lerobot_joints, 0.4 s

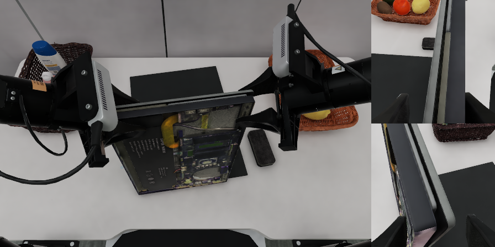R joints 12 70 -63 46 67 -80, 236 -103 321, 19 74 -64, 98 -15 11, 52. L joints -22 65 -60 -42 61 65, 209 84 331, 24 -72 -65, -96 -28 -4, 46. Camera -3 2 688, 49 0 -87, 0 -100 0
{"right_j1.pos": 11.9, "right_j2.pos": 70.0, "right_j3.pos": -62.6, "right_j4.pos": 46.1, "right_j5.pos": 67.3, "right_j6.pos": -80.4, "right_grip.pos": 53, "left_j1.pos": -22.3, "left_j2.pos": 64.8, "left_j3.pos": -60.2, "left_j4.pos": -41.8, "left_j5.pos": 60.7, "left_j6.pos": 64.8, "left_grip.pos": 47}

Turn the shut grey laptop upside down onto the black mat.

{"right_j1.pos": 11.0, "right_j2.pos": 70.4, "right_j3.pos": -63.5, "right_j4.pos": 47.4, "right_j5.pos": 67.6, "right_j6.pos": -81.8, "right_grip.pos": 53, "left_j1.pos": -22.0, "left_j2.pos": 65.8, "left_j3.pos": -60.1, "left_j4.pos": -42.7, "left_j5.pos": 59.4, "left_j6.pos": 65.2, "left_grip.pos": 47}
